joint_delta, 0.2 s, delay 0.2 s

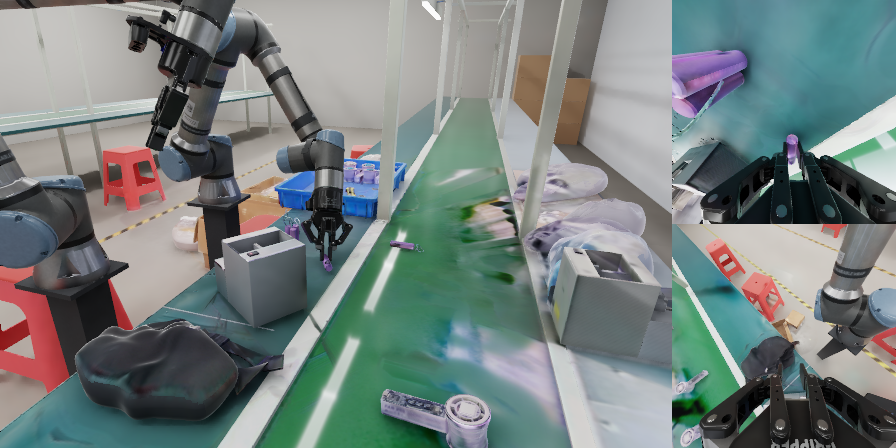R joints -60 -75 -100 -120 74 167, 330 -350 349, -21 -44 -87, -74 65 -15, 31. L joints -98 -118 -118 -21 61 226, 525 -37 25, 13 -50 -86, 85 50 -16, 17. Camera 835 -917 477, -29 89 -36, 95 31 1

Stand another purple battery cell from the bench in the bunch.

R500500500500500500501 L512540522407474402483
